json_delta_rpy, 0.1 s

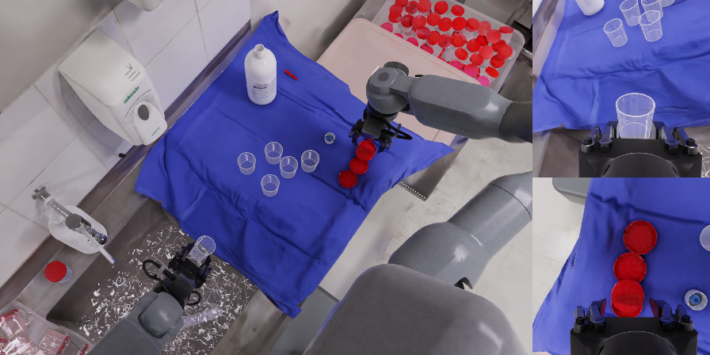R 237 -559 332, -6 -4 -100, 96 26 -6, 64. L 419 -61 351, 25 -62 -74, -95 -1 -31, 45. Camera 148 26 1498, 21 -28 -94, -80 -60 0

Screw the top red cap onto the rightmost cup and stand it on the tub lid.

{"right": {"position": {"x": 0.6, "y": -0.4, "z": -4.4}, "grip": 0.74}, "left": {"grip": 0.47}}
